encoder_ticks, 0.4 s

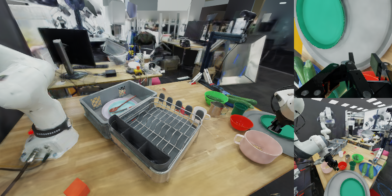R joints -24 13 7 -150 -110 156 65, 405 -144 101, 27 -45 -85, -33 78 -52, 33. Camera 193 573 520, 80 -25 -55, -28 -96 2
1772,2197,2131,339,791,3822,2788,33

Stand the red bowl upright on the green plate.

1821,2202,2173,375,1086,3829,2587,34
